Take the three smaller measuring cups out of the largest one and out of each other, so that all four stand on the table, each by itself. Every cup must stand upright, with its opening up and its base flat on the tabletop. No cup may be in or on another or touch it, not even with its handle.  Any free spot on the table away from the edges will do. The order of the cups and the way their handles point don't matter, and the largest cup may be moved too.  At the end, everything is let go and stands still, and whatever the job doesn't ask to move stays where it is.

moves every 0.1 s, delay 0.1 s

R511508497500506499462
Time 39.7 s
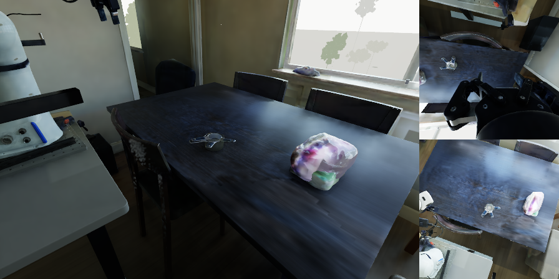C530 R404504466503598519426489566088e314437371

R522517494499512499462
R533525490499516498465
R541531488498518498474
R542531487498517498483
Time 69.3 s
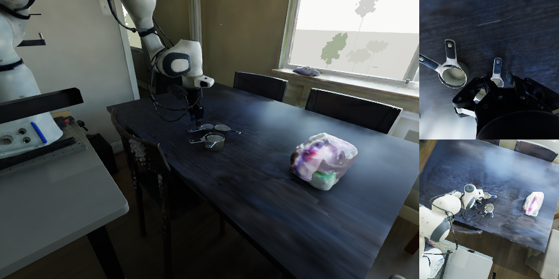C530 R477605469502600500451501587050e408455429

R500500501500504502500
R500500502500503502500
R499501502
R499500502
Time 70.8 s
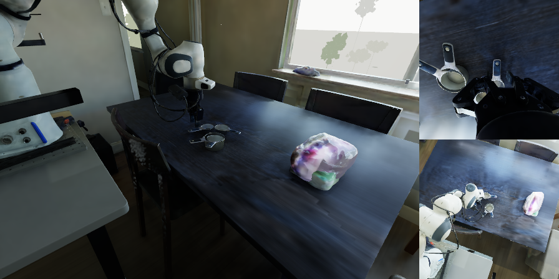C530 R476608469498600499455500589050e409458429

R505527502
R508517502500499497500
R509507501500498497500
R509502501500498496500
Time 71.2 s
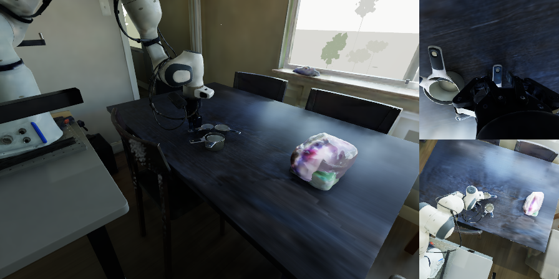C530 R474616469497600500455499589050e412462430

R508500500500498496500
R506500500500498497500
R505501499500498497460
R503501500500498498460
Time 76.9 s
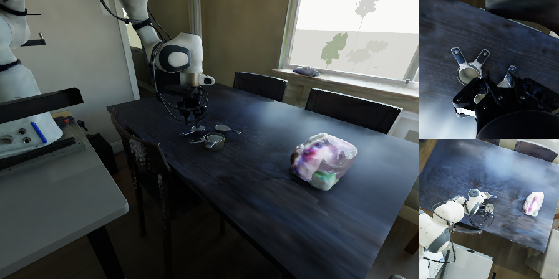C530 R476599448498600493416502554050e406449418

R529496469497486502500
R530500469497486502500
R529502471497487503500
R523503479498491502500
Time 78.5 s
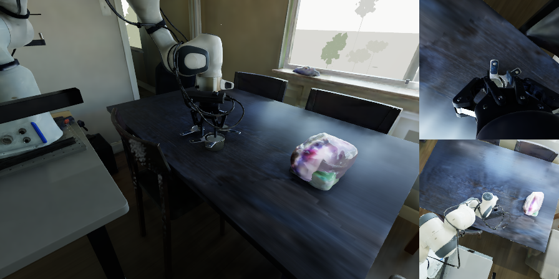C530 R493599427498599487404502528050e412454410

R505501498
R505500499
R504500499
R504500499
R504501499
R503501500
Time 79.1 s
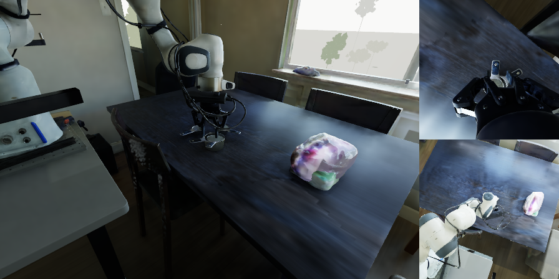C530 R494599426499599486404502527050e412455410

hold
hold
hold
hold
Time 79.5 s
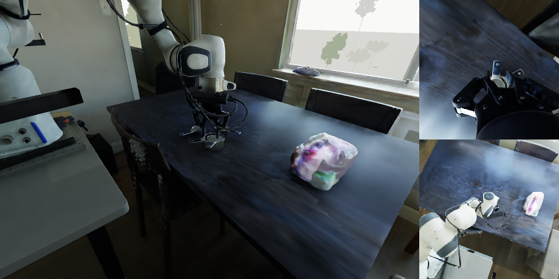C530 R495600426498599486404502526050e413456410

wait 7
R499513497500501500500
R499526495500502501500
R499534494
R502538494
R505529496
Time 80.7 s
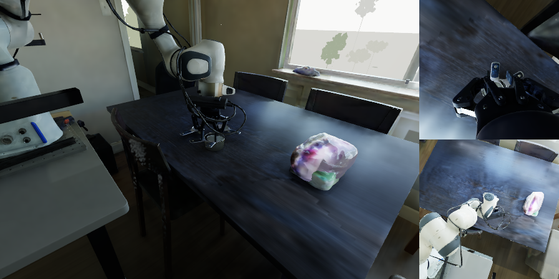C530 R493605425495599486404499527050e414458410

R508519499500502497500
R509509500500502496500
R509503501500501496500
R508501501500502496500
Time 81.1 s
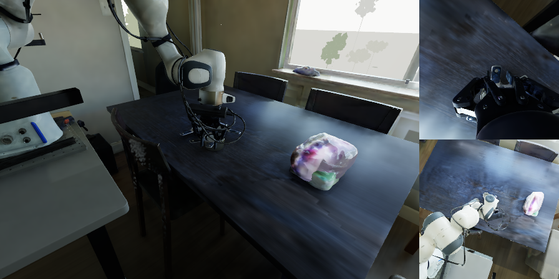C530 R492610424494599486404498527050e417462410

R506502501500502496500
R504503500500502497460
R502503501500501498460
R500502501500501499460
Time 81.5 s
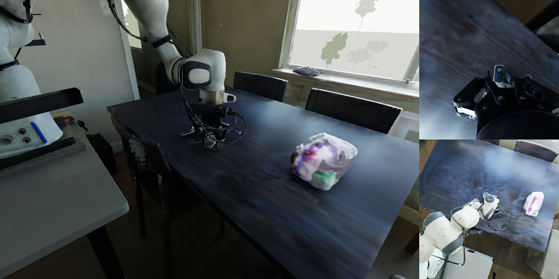C530 R494610424497599486404501528043e417462410

R499501500500500500462
R494496499500500500471
R489492498500500500474
R488482498500500500474
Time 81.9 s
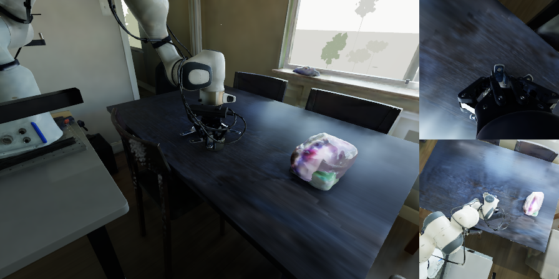C530 R494611425498599486404502528026e417462411

R488472498500500500474
R490454498
R492440498
R500445494501504501490
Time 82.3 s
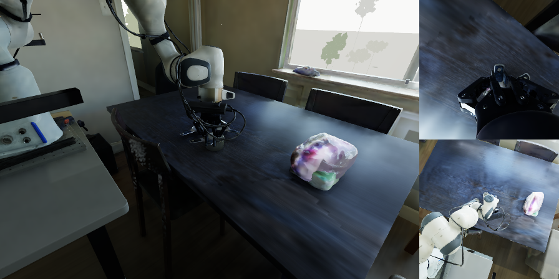C530 R495606425499599486404503528026e415459411

R506456490503508503490
R516473484505510503490
R526487480506511503490
R527494482506509503490
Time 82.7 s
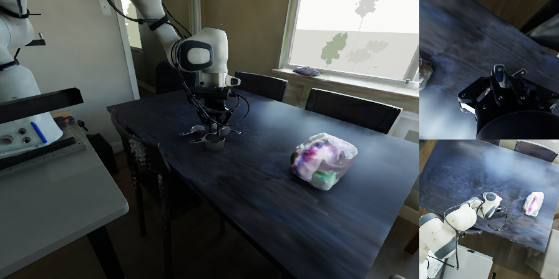C530 R500594421501599487407505536026e411454409

R532502484507508503490
R536508486507507503490
R533509490507506503490
R526522494507506503490
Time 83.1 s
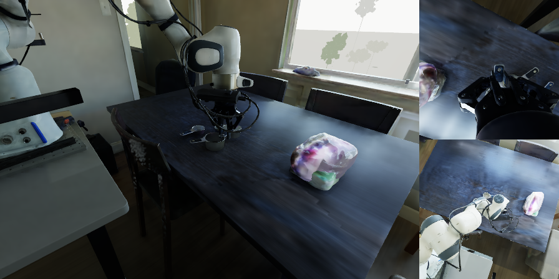C530 R509594415501599490411506546026e415458406

R518530498507506503490
R512535501507506503490
R508526503506504502490
R507522503506504501490
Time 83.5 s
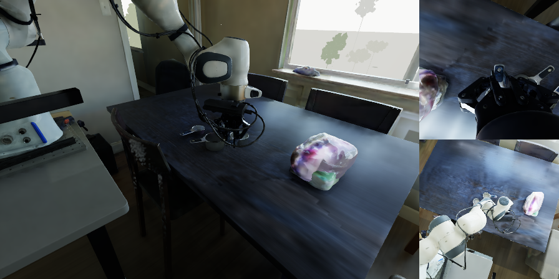C530 R514602412500600493415503552026e419466404

R507517504505505500490
R506515504505505500490
R505513504505505500490
R504512503505504500490
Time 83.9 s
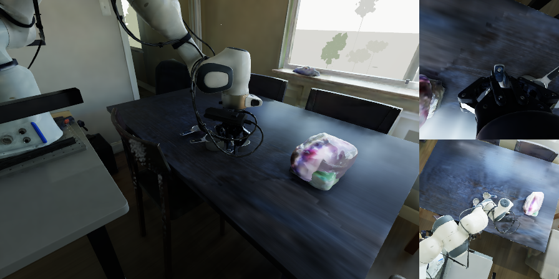C530 R514608413499600495416502555026e422471404

R504510502504504500490
R504509502504504500490
R503508502504504500490
R503509502504503500490
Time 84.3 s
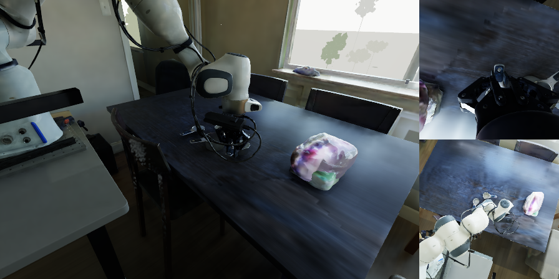C530 R514612413500600497418502557026e423473403

R503506502504503500490
R503503502504502500490
R504500502503502500490
R503499502503502500490
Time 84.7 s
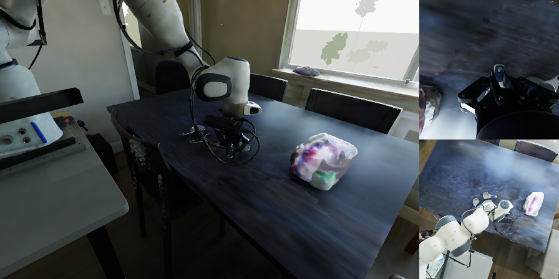C530 R514614413500600497419501558026e423475403

R503498502503501500490
R503499502503501500490
R502499502
R501499501
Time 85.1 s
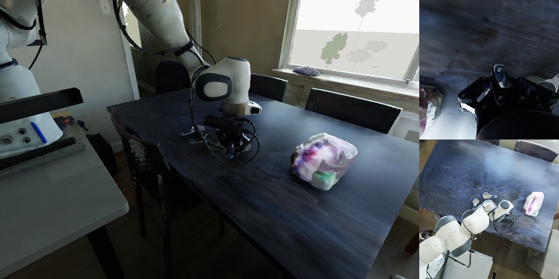C530 R515614413500600498420501560026e423475403

R500500502
hold
hold
hold
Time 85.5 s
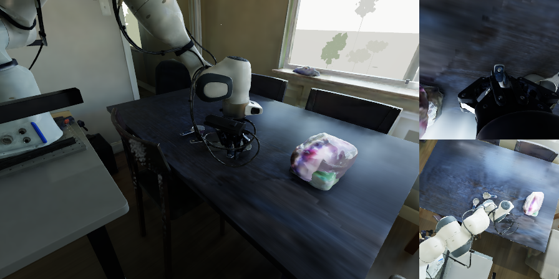C530 R515614413500600500420500560026e423475403

hold
hold
R500502499
R500504499
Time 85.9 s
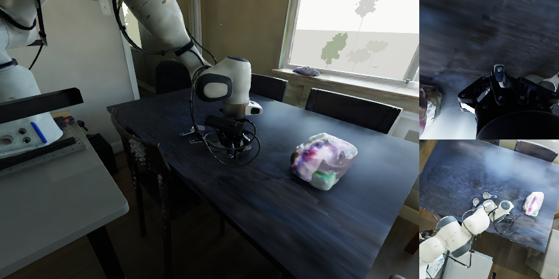C530 R515614413500600500419500559026e424475402

R500504499
R500503500
R500502500500500500525
R500501500500500500525
R500500500500500500525
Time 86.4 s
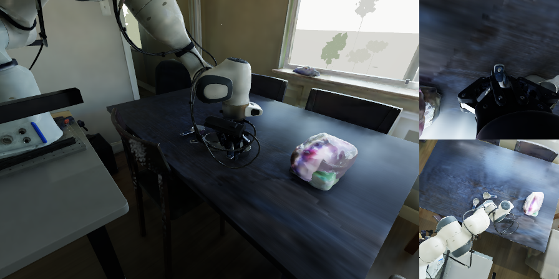C530 R515615413500600500419500559029e424476402

R500501500500500500517
R495497499500500500509
R490493499
R489483499
